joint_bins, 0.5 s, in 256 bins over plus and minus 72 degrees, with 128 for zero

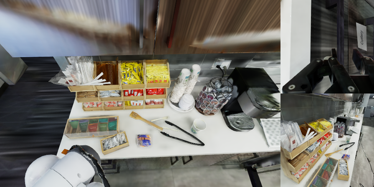R joints 41 42 27 -131 -87 111 58, 289 334 -72, 69 -35 -64, -69 -4 -72, 34. Camera 160 -2 943, 61 0 -79, 1 -100 1

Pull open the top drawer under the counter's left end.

126 134 122 132 120 131 129 97
